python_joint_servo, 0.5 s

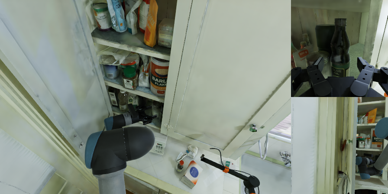R joints -194 -30 88 -206 -164 30, 644 -264 518, 0 -99 -14, -100 0 1, 68. Camera 119 20 1332, 61 -27 -75, -41 -91 0
arm.servo_j([-3.381, -0.527, 1.529, -3.600, -2.860, 0.525])
arm.gripper.move(0.068)

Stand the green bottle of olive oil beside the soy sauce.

arm.servo_j([-3.481, -0.465, 1.363, -3.410, -2.935, 0.617])
